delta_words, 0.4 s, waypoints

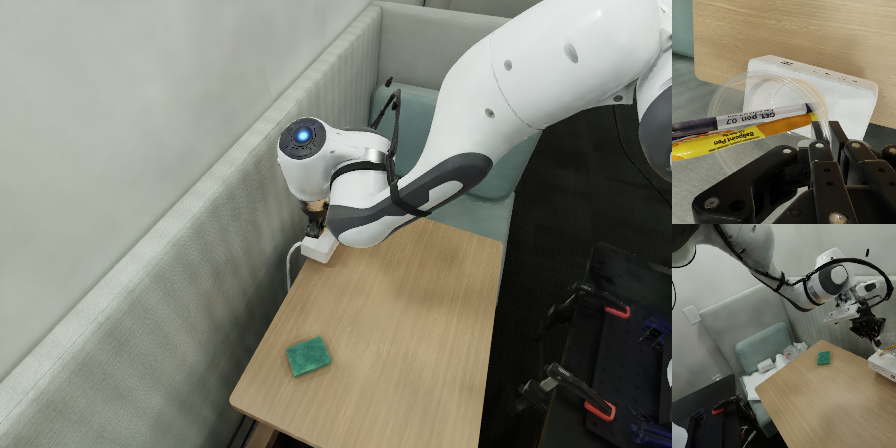R 1 637 561, 10 92 37, -23 38 -90, 8. Camera 796, 4 75 66, 100 -5 0

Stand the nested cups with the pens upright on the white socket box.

R right 1 down 17 away 5 tipaway 0 open 1
